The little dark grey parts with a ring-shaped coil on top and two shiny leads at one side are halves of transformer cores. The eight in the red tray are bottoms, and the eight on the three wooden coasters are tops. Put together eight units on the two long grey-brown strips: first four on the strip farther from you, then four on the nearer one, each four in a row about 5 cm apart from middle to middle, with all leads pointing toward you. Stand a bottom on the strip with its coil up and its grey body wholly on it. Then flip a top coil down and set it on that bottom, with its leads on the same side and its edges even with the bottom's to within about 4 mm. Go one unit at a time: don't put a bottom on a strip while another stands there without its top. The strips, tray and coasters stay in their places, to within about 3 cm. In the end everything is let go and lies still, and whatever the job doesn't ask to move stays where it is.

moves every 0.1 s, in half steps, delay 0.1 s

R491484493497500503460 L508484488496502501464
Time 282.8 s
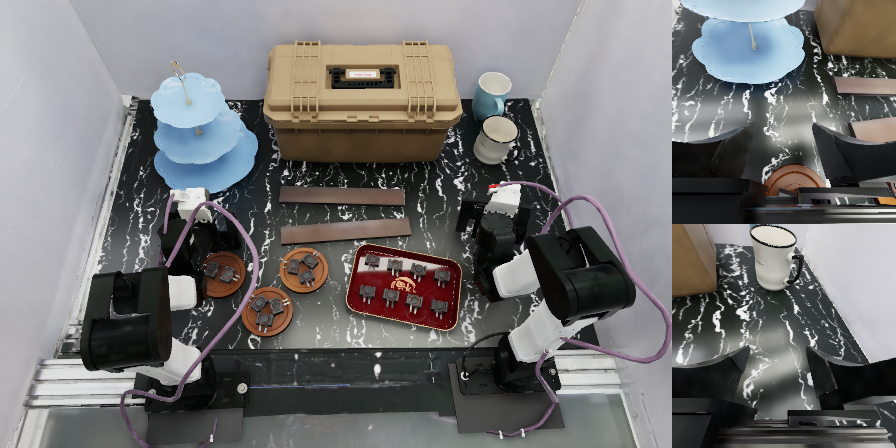C561 R584727386529523593596488473090 L430729379508532594599490495091

R480470487495500504460 L516470474492502501464
R463460472490500508468 L528460452486506503473
R445458466489502511500 L541454436484508504500
R449478464485504510500 L540476434478508504500
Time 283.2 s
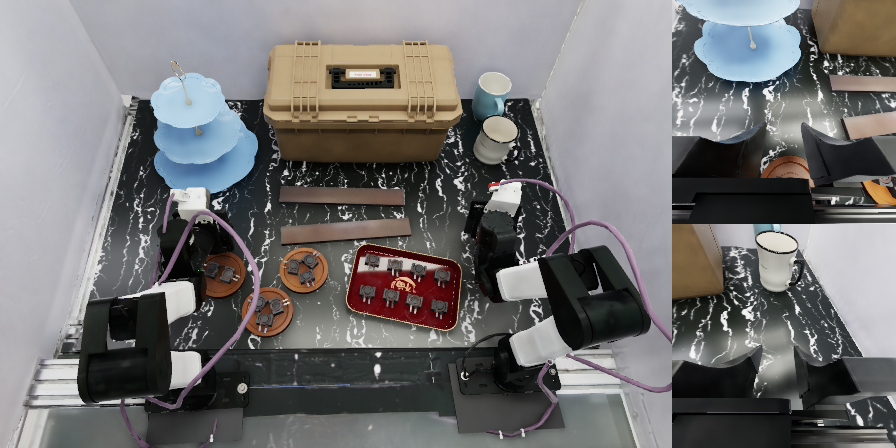C561 R580721383526524594597491476049 L433723374510533594599491493055

R452496457480508508500 L541498425471506503500
R458508450477510507500 L539512420467504505500
R451502447478510509500 L543506414469504504500
R464494458486512508500 L533498433477502503500
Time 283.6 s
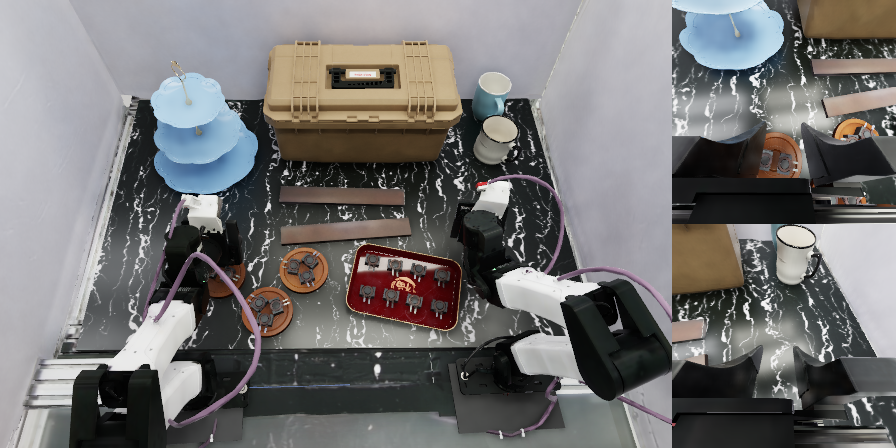C561 R570720377522534592598493479049 L440722363514544589599492488055

R466492458488514507500 L531496433479500502500
R464496454487514505500 L531496432477498503500
R454494450485512506500 L540490422477500503500
R465488462491512506500 L529482439484498502500
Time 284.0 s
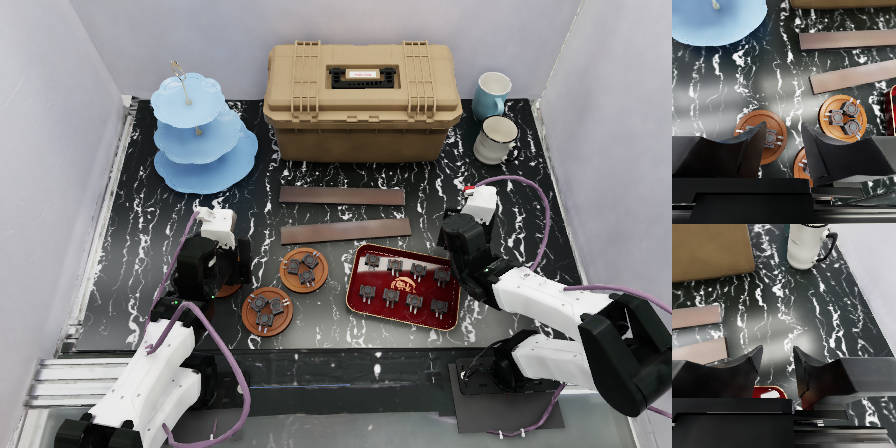C561 R561720371520541589598496480049 L447723351517553583598492484055

R471488460491516506500 L524486436484496502500
R469492456491516506500 L523494433480494504500
R456490451490514506500 L531492423480496504500
R467490461493512505500 L525488438484496504500
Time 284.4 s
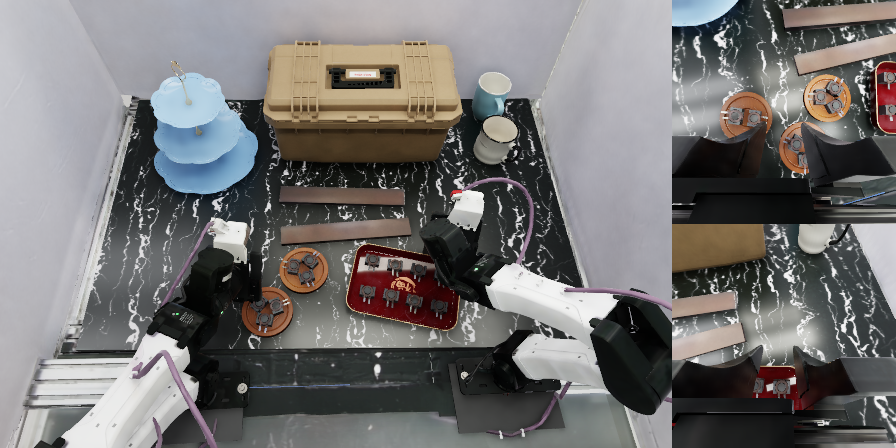C561 R553719365518547586598500480049 L454723341520560577598493480055

R475498460490514502500 L517486441486492503500
R480502461490514502500 L511490446484490504500
R474500463490512502500 L515488446484490504500
R483496473494512502500 L512488461488492503500
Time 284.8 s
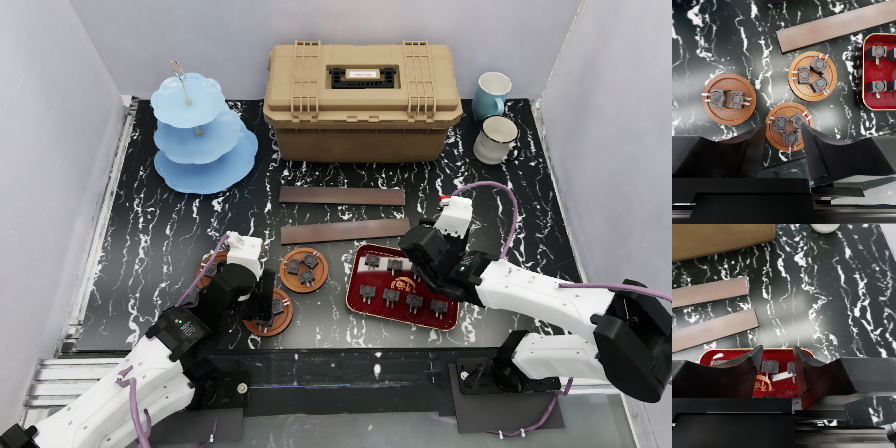C561 R546720360517554583598503478049 L459723331522566572597492477055

R492502480497512499500 L504496473490488502500
R495506483497510499500 L498502479493488503500
R492508486499508498500 L501502482494490502500
R494500491501506497500 L506498487498494501500
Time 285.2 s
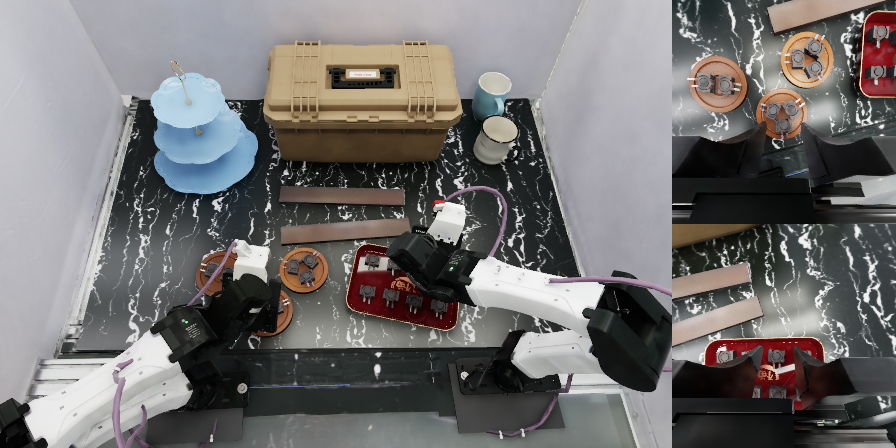C561 R544722357518558580597503475049 L461725326520571568597493479055

R497500497504506499500 L500500496500492500500
R500500500506506498500 L497500503502492499500
R501504502505504496500 L495506504502494499500
R501502502505504496500 L495506504
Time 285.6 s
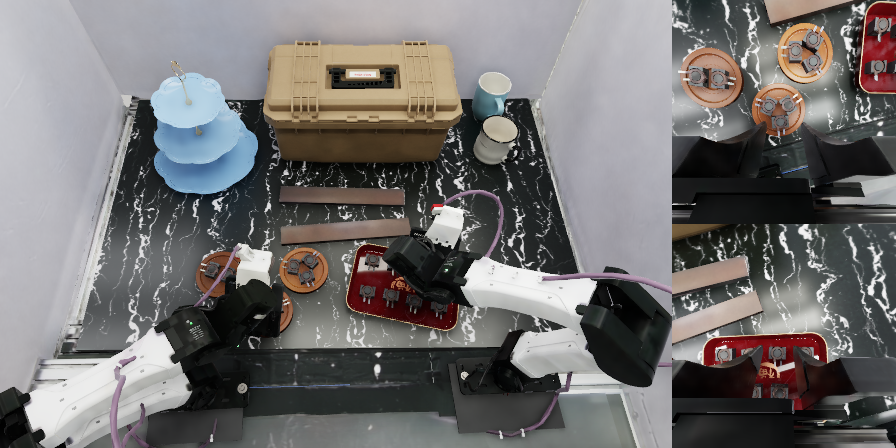C561 R543724356519559579597504474049 L461725325520572567598492480055

R503506501505502496500 L495512504
R503508501506502498500 L498512505
R503506501507502495500 L500508506
R506506500505502496500 L500502506504496499500
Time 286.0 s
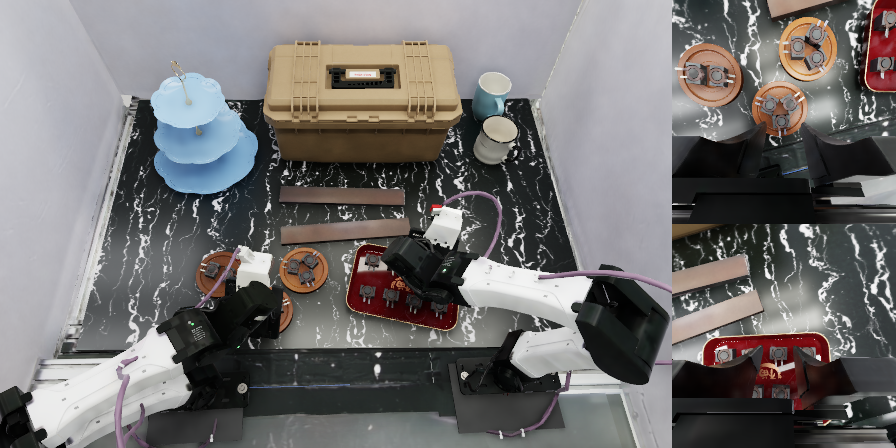C561 R543725356519559579596505474049 L461728324519572566598493480055

R506502500504502494500 L501498508506496498500
R506500500505502496500 L501496508506496498500
R506500500504502494500 L499498507504496500500
R506500500504502494500 L499496507
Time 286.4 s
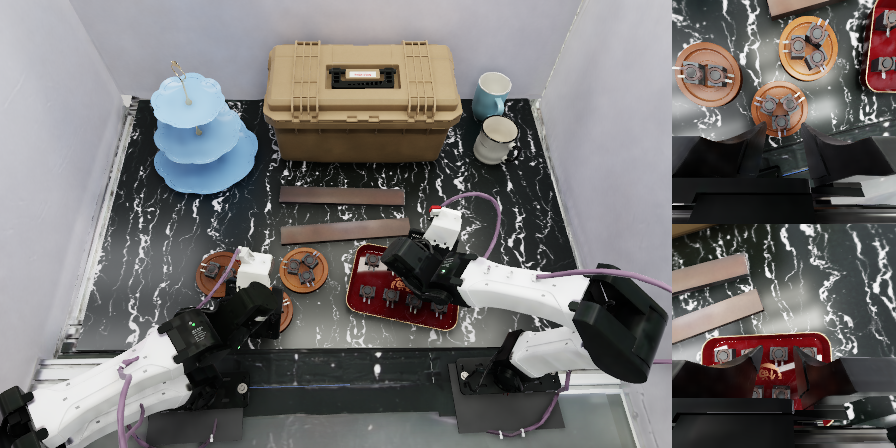C561 R542725356518559579596505474049 L461728324519572567598492480055

R508500499504502494500 L499498507
R509498501504504494500 L500498504
R509498501505504496500
R507498501
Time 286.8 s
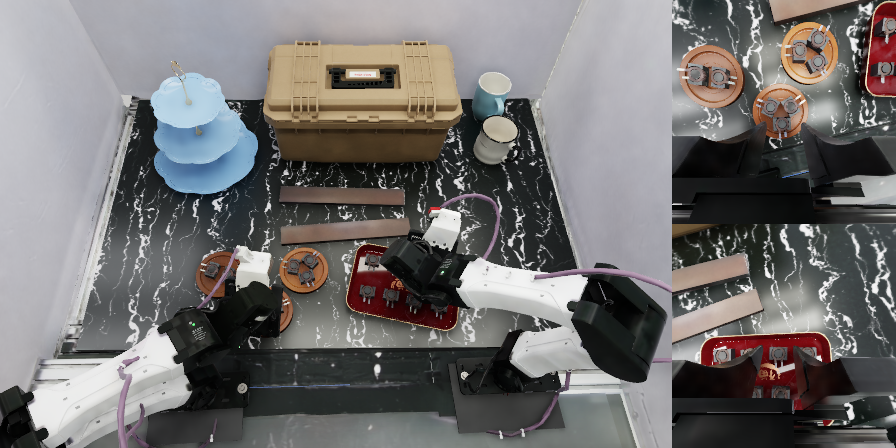C561 R543725356520557580596504473049 L461727325518571568598493482055

R504500500
hold
hold
hold
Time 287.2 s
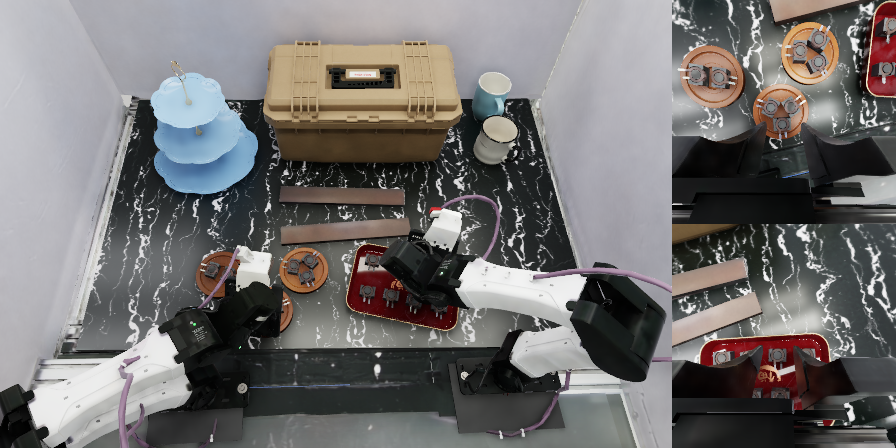C561 R543725357521556580596503473049 L461727325518571568598493482055

hold
R497516493494500500500 L498514494494500502500
R495528487491502499500 L496526491490498506500
R494528485491502499500 L498530490488498507500
R491528484492502501500 L497532488486498508500
R490522487493502505500 L500526489489498504500
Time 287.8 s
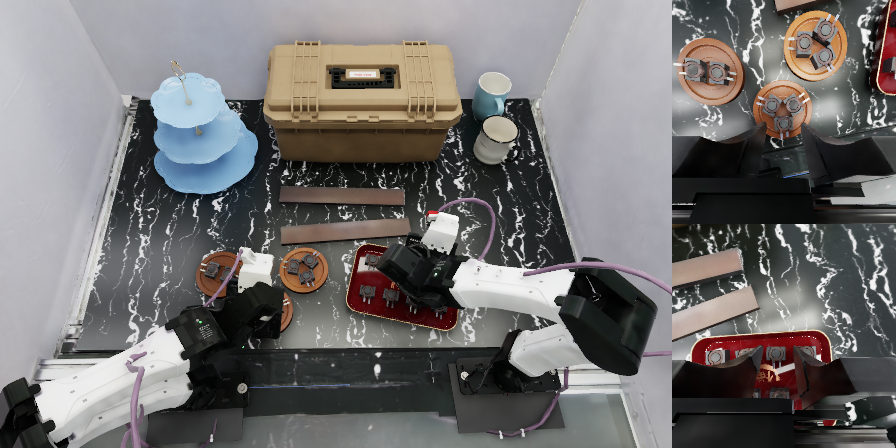C561 R543729355523558579596501472049 L460731324513575565599497483055

R491522489493502505500 L503522490490498502500
R492520490493502503500 L503518490492498501500
R492520490491500504500 L503520490490498502500
R492520490491500506500 L503520490490498502500
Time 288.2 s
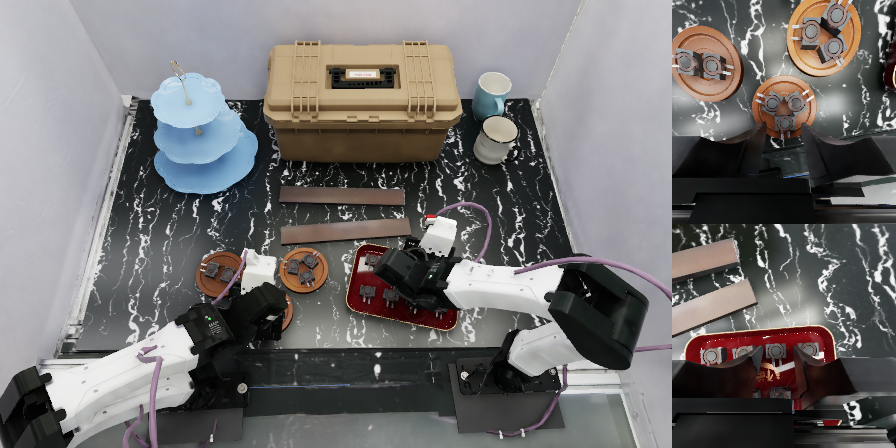C561 R543731354524558577595500470049 L460734323510577563599499485055

R491516493491500506500 L503518490492498501500
R490518491491500506500 L503516490491500499500
R490520491491500506500 L503514490493500499500
R488514492492498507500 L503510492493500499500
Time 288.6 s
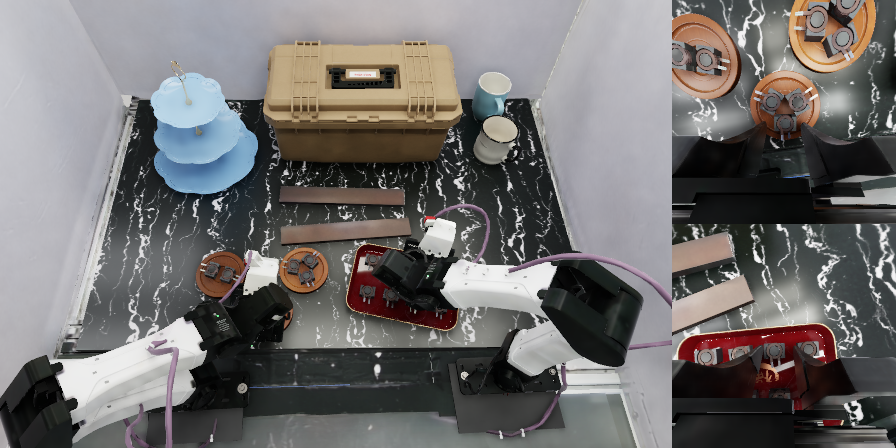C561 R543733354526559577595499469049 L459736323508579560599501486055

R488510492492498507500 L503508492495500498500
R489508494492498507500 L503506492
R487508494494498507500 L503504492
R487506494494498507500 L501504493
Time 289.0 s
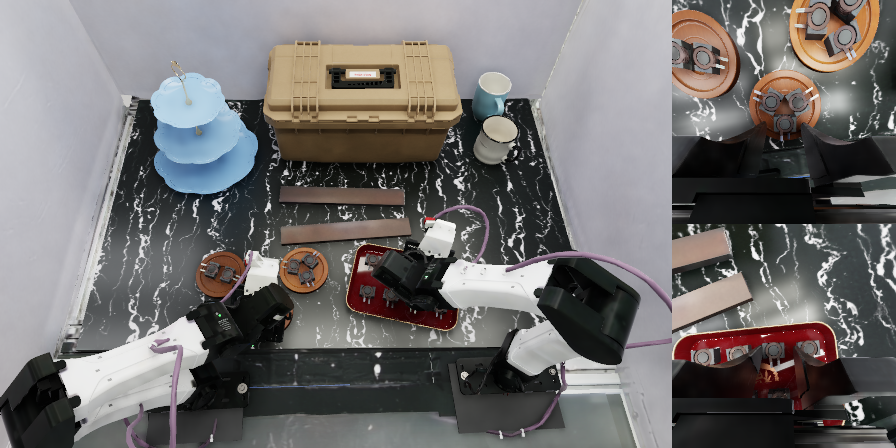C561 R543734354525560576595499469049 L459737323507580560599501487055

R490506496494498507500 L501504493
R490504497496498506500 L501504493
R493500499 L501504493
R496498501 L501504493
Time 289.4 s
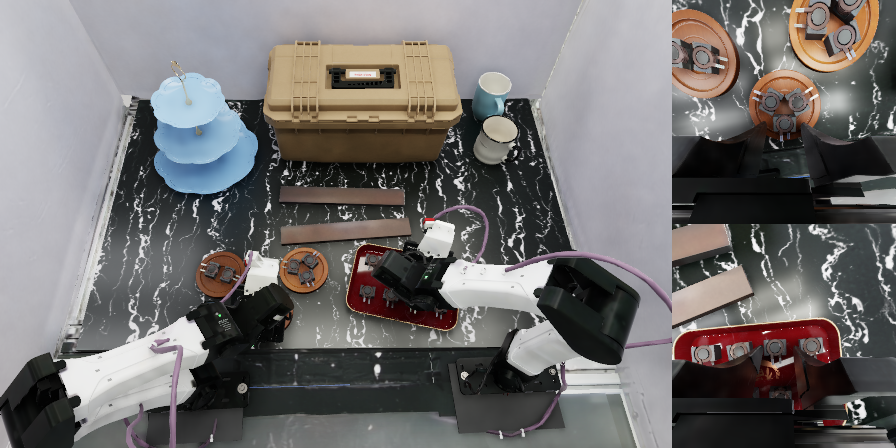C561 R542735353523563574595501469049 L459737323507580560599501487055

L500502494
R499496503 L500502494
R501496502 L499502496
R501496502 L499502496
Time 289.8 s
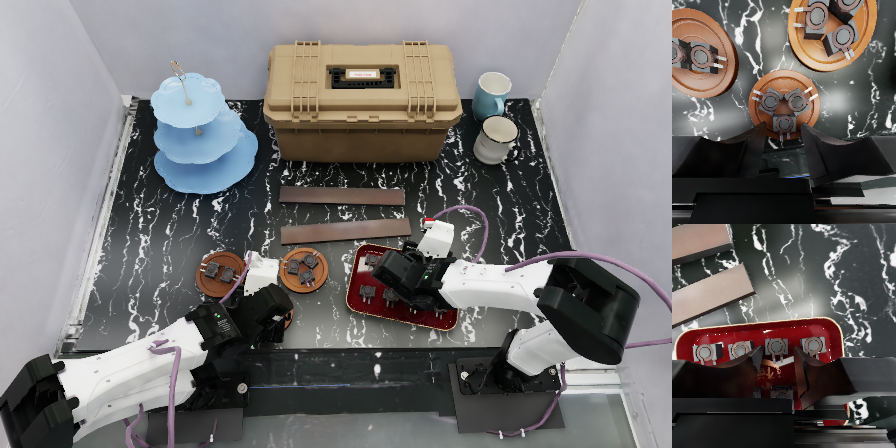C561 R541735353523563574595501470049 L460737322508580560599500487055

R501496502 L497502497
R501496502 L497502497
R501496502 L497502497
R501496502 L497502497
L499502496
L497502497
L497502497
L497502497
L499502496
R501500502502500499472 L499502496498502501465
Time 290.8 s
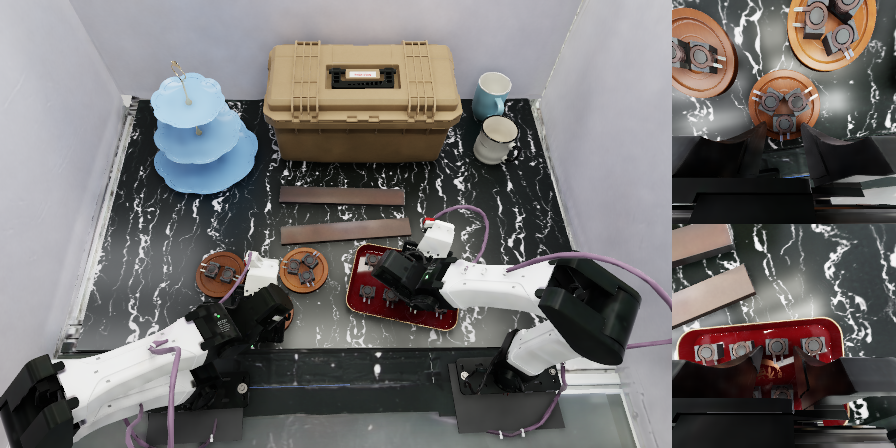C561 R541734353522563574595502470049 L460737322508580560599500487055

R501500502502500499472 L497502497498500501465
R501500502502500499479 L501502497497500499474
R503500501501500497490 L502498506503498501491
R503500501501500497490 L500498506503498501491
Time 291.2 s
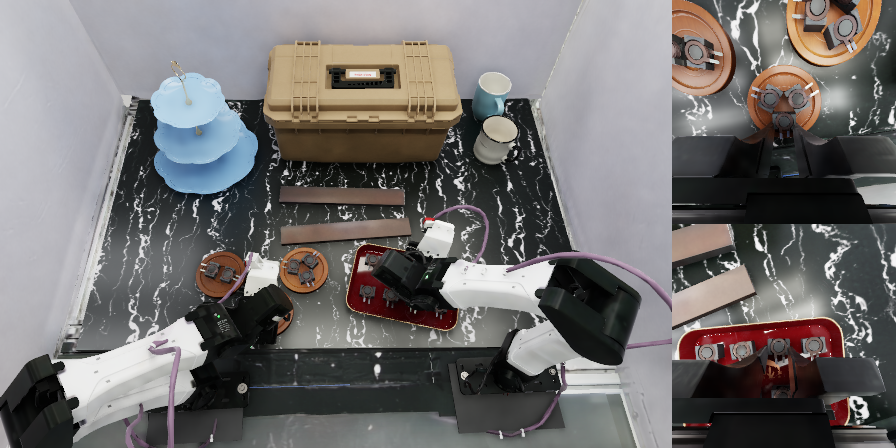C561 R541734353522563575595502470031 L460737321509581558599500485030

R503500501501500497490 L500498506503498501491
R503484503504498499490 L502482510509500494490
R504468505507496497490 L504470511514504492490
R505456507509496496490 L503460512518506491490
R507450506509496496490 L502454514522506489490
R505454502506496493490 L500456515517504495490
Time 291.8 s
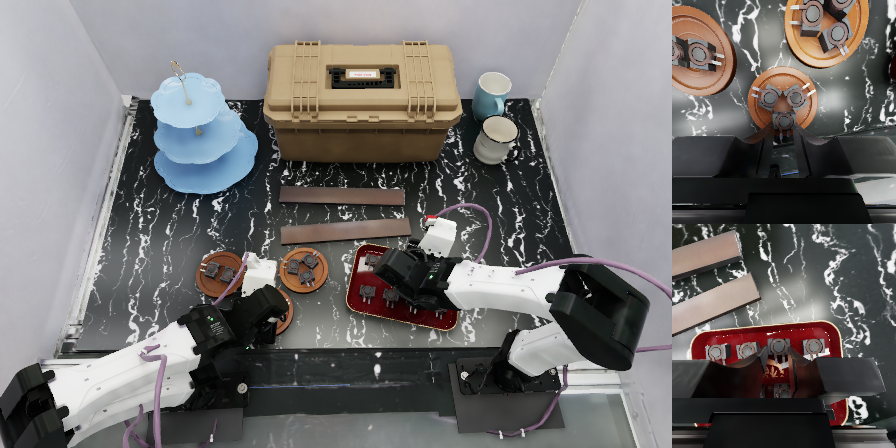C561 R541730354520560577595505471031 L460734321514578561599495484030

R502458499501496493490 L499460513513502499490
R489458509501494493490 L501462519509500494490
R478458520500494496490 L505458528508500488490
R457460539500490496490 L513452542509498473490
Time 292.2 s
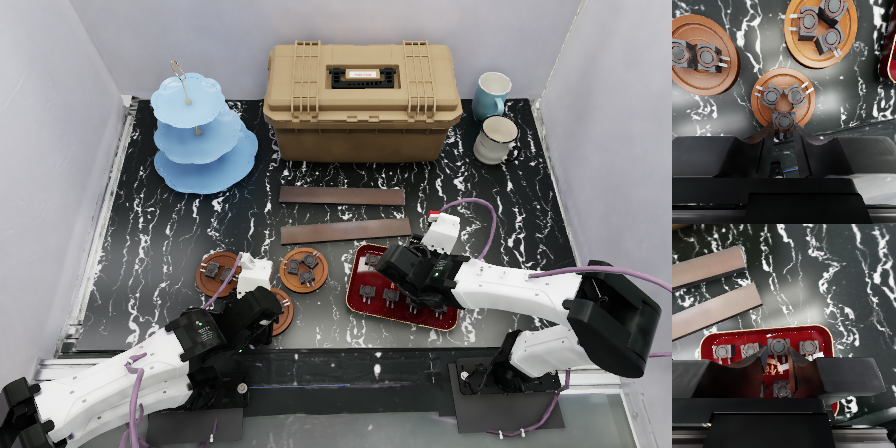C561 R541725354520559578596505472031 L459733321515578561598494484030

R444466553498488494490 L517450553508498462490
R447478551497488493490 L526450554510502460490
R440486554496488495490 L534452558511506459490
R432488557496488500490 L538454556512510461490
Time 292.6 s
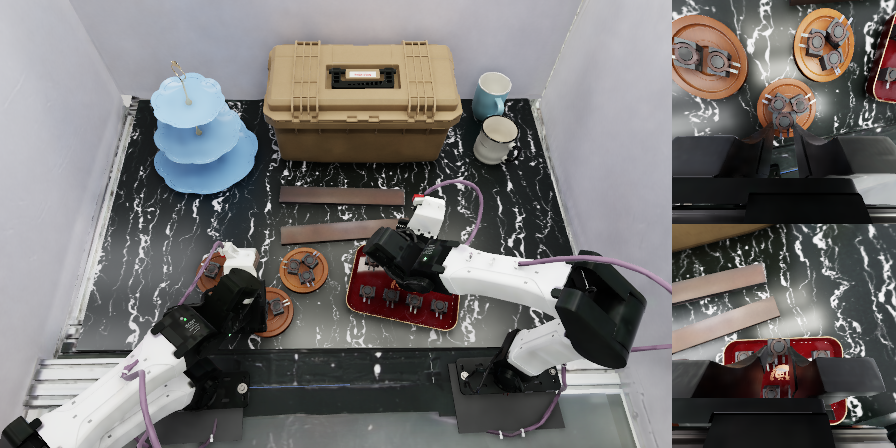C561 R534721361519558580597501476031 L458730326523577560597478492030

R418486565494486502490 L536456563512510461490
R431490554495488504490 L532460554513510469490
R430492552495486504490 L531460556515510468490
R429492554495486504490 L532456558517510467490
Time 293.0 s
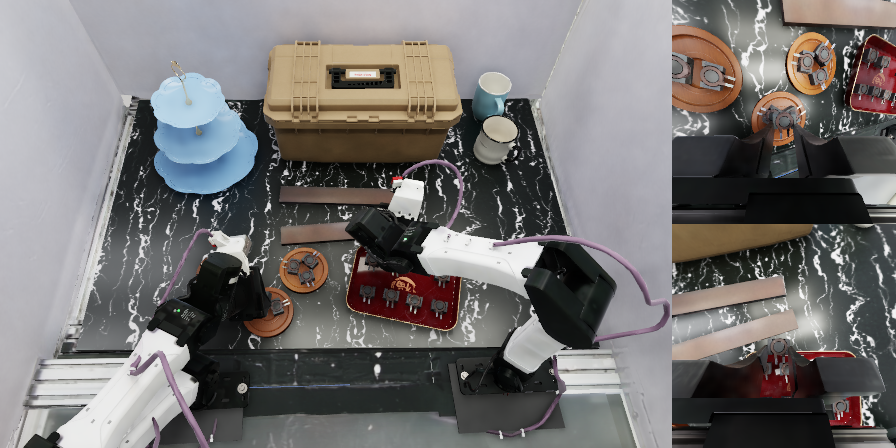C561 R525719369517558580598500479031 L460729330532574558593464494030

R418490565496486506490 L528454569517506463490
R429492554496488506490 L523458562516504470490
R430494552496486506490 L525456561518506469490
R429496554493486505490 L525450563519506467490
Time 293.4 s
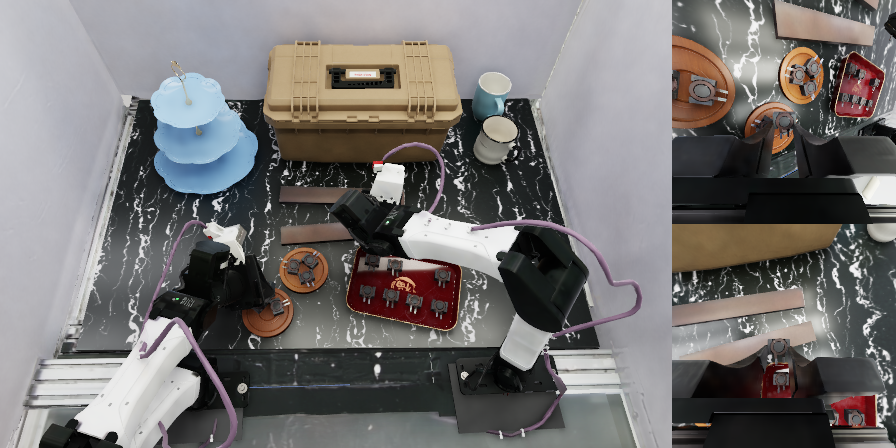C561 R516718377514558580599500483031 L462728335541571556587451497030

R418494565493486505490 L522446571522504463490
R433498553493488505490 L519450563520502468490
R436502549493486503490 L522446565521504468490
R438504549492486501490 L522444566521502466490
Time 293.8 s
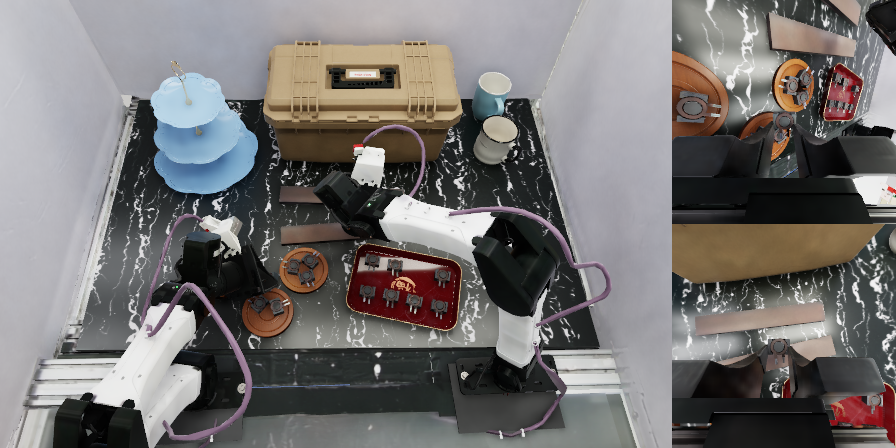C561 R507716386510558581599502486031 L464727341550565557580440499030

R425502560494484500490 L519444574519500462490
R440506548494486500490 L515446565520500468490
R443510545491484499490 L516440571521500466490
R440510548491484499490 L519434579523500461490
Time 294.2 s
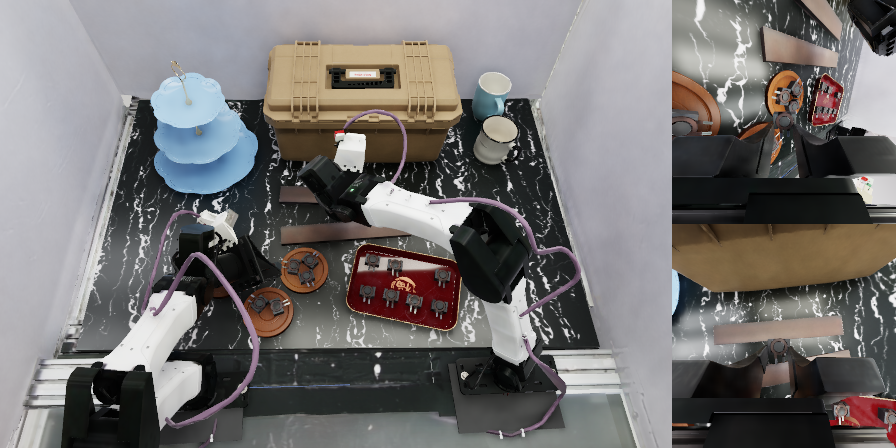C561 R498716394507558581600502490031 L466726346557559557570429503030

R440506548492486501490 L516438578521498461490
R448522542492486501490 L515432587521498457490
R462538528491486499490 L516422595524496452490
R473548517491488499490 L516420604523496445490
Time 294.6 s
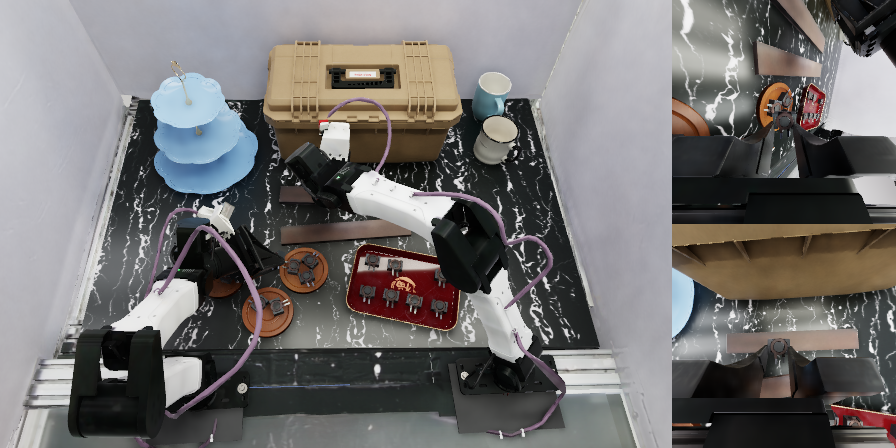C561 R490717401504558581600502494031 L468725353565550557555417508030

R479554513492490501490 L516418610524494441490
R481546507495492504490 L514412609526494442490
R480536508497492508490 L513406602530496445490
R483532507499494507490 L509406587532496457490
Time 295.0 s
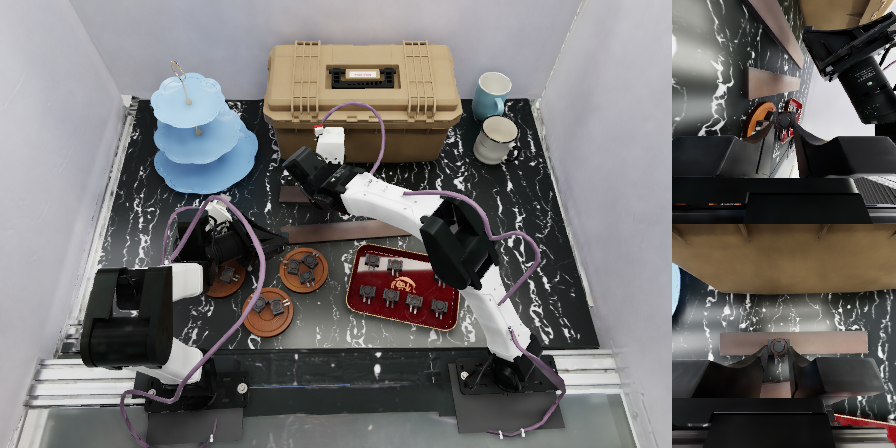C561 R490723401503560580600500496031 L471723364572534560531406516030

R487536505496494506490 L505410576531496459490
R488538503495494504490 L502416564531496464490
R488538503493494503490 L502426558527498465490
R490534502493496503490 L500434549526498472490
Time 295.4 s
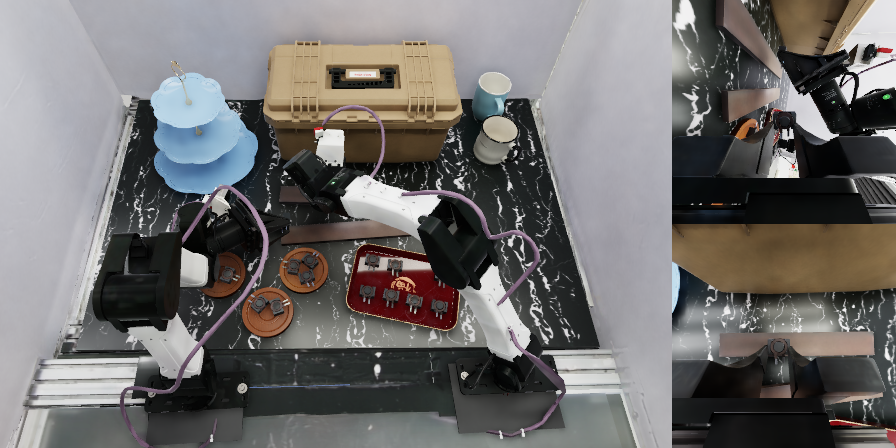C561 R489725402503559580600500496031 L473719372575520563513402516030

R490536502493496505490 L498434544527498476490
R488534503493496505490 L499436539526498479490
R487532501493496505490 L499444535526498483490
R487536501493496505490 L499450529523498488490
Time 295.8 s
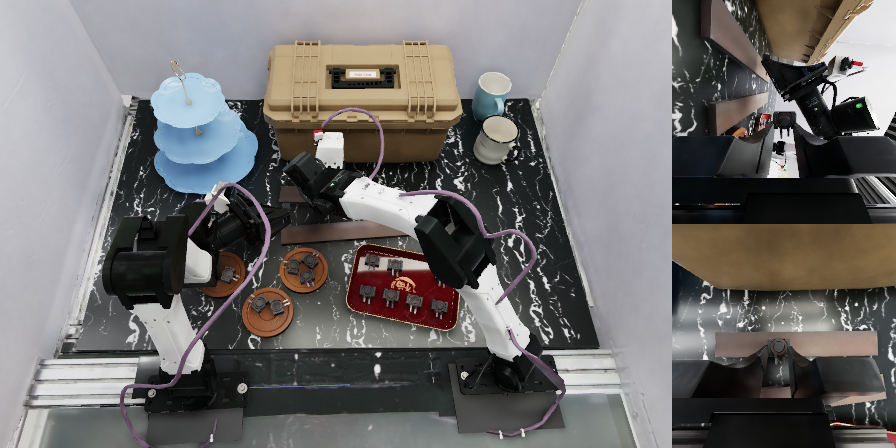C561 R489727402503560580600499496031 L473716376576511564501401516030

R489538500491496506490 L500454522526498494490
R487532501494496507490 L499456518525498497490
R487528501494496507490 L499460518523500499490
R490524502494496507490 L498466516522498500490
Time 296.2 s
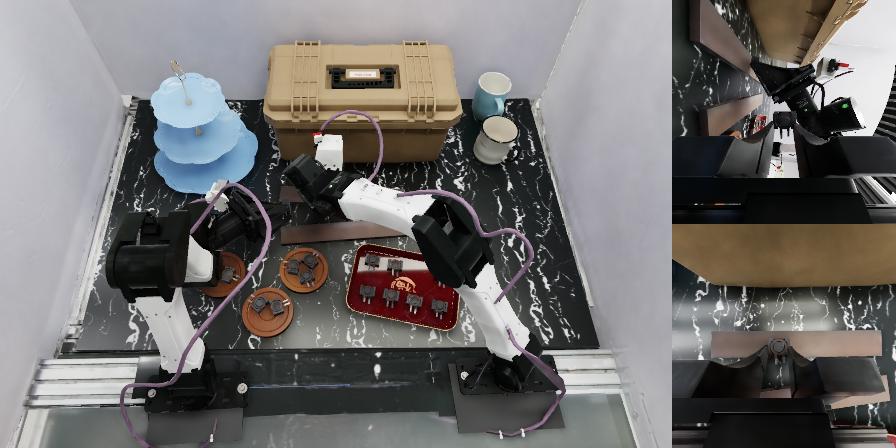C561 R489729401504561579600499496031 L473714377576508565498401514030

R490524502494496507490 L500468515520500501490
R490524502494496507490 L499472513520500501490
R490522502494498507490 L499480509513500501490
R492520501495498504490 L500490504509500501490
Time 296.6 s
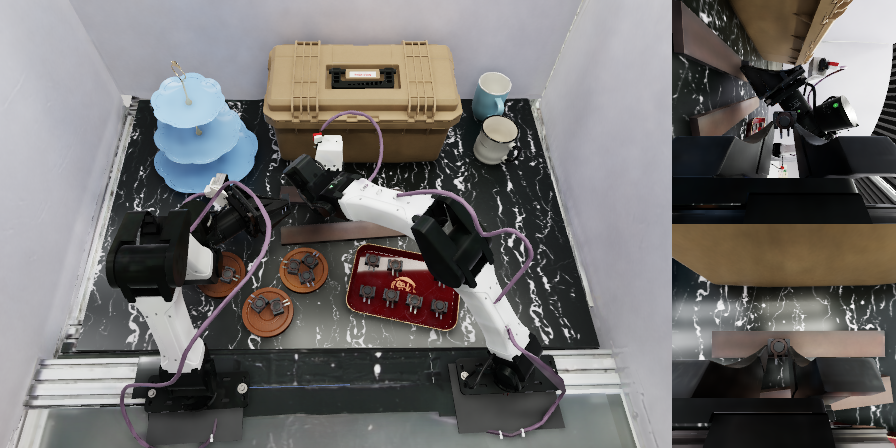C561 R489730402502561579600500497031 L473711379576503565498400506030

R496514500
R496504500
R494496500
R498496501
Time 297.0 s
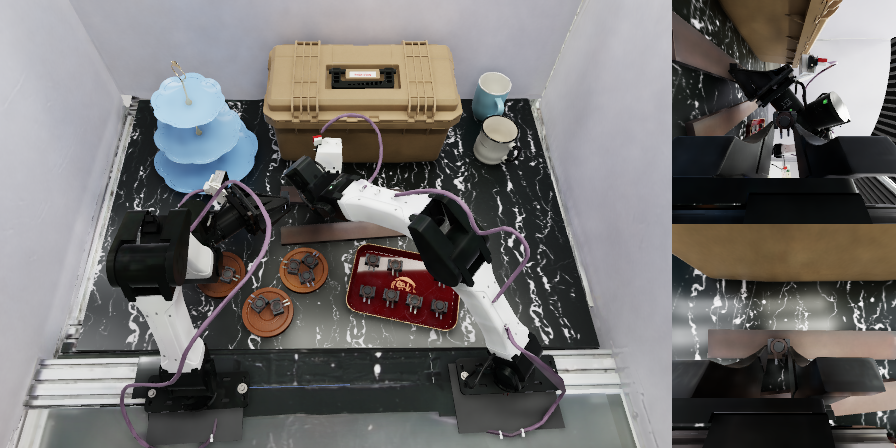C561 R488732401501563578600501498031 L473710379576501566498400504030

hold
hold
hold
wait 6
R500496500500500500517
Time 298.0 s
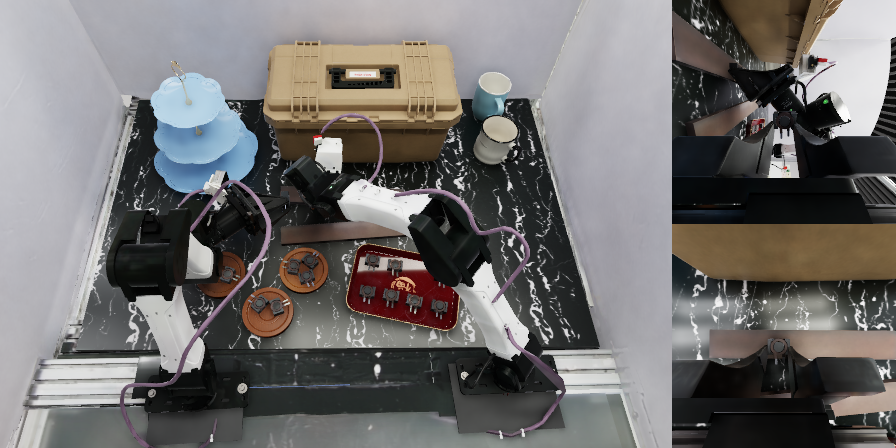C561 R488732401501563578600502498031 L473710379576501566498400504030

R500496500500500500517
R500496500500500500515
hold
hold
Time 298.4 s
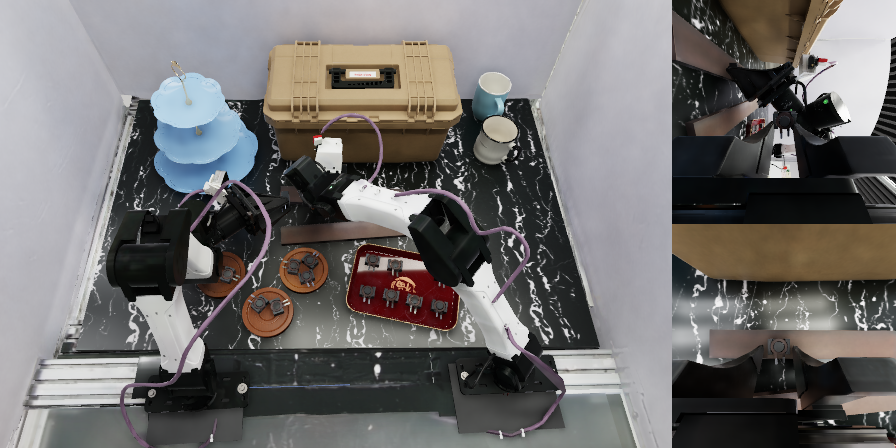C561 R488732401501563578600502498047 L473710379576501565498400504030

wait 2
R501474502503500501500
R501452504507498501500
R501434504506498500500
R501414504507498501500
R500404504507498501500
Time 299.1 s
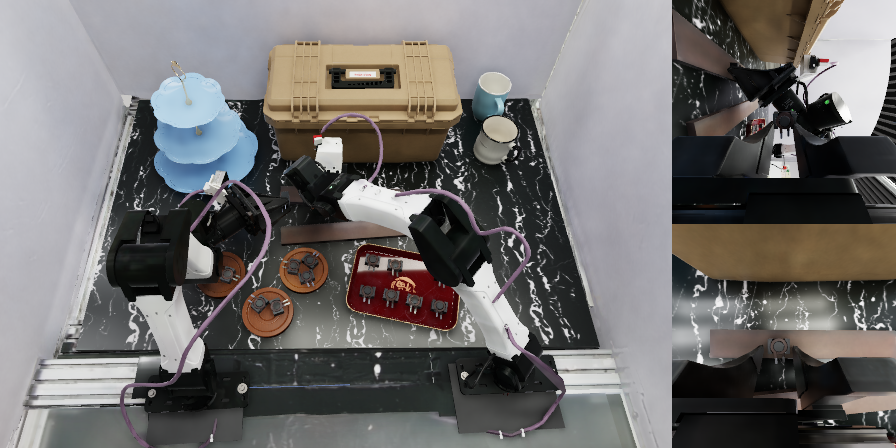C561 R488731401501563578600502498047 L473710379576502565498400505030

R502404506507498501500
R503416501505498507500
R505432496503498512500
R503444492500498528512
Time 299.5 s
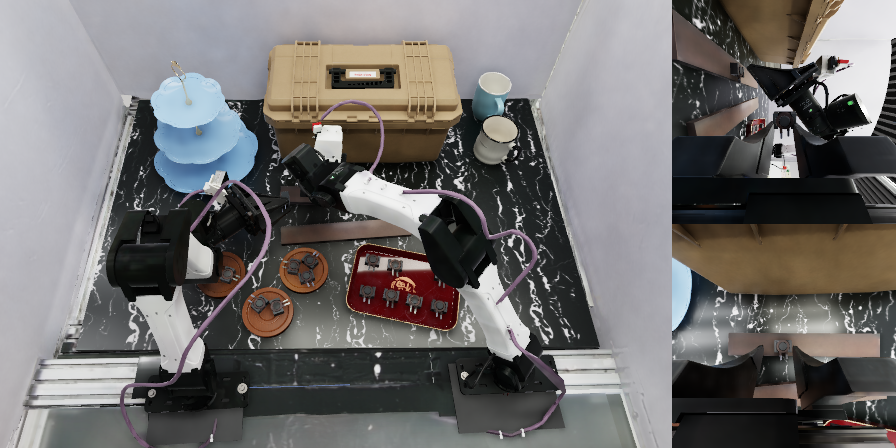C561 R487721402499561579600505498047 L473710379576502565498400505030

R497452488499498541512
R491462484498496555509
R478460487501496562500
R467460487502494568500
